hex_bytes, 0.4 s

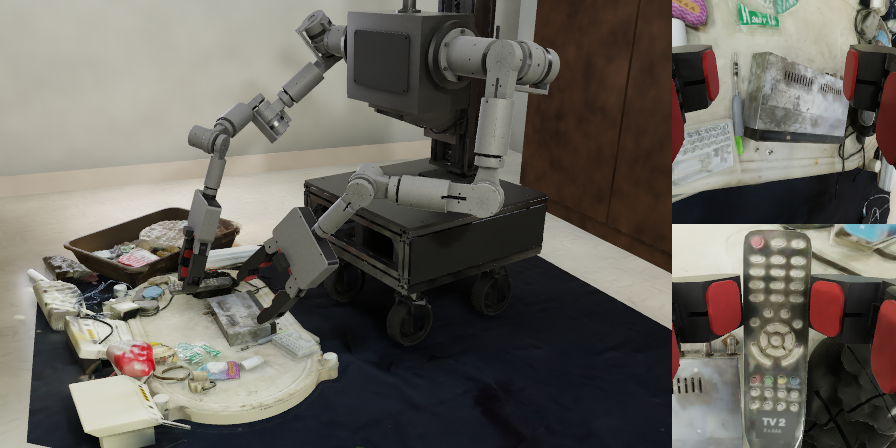R -461 874 1851, -29 95 -11, -37 -1 93, 28. L -212 777 1572, -60 73 32, -42 -63 65, 106. Base. Camera 953, 0 34 94, 100 0 0

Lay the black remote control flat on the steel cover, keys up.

80075E7B285A8106EFD27800800800800800800000800800800
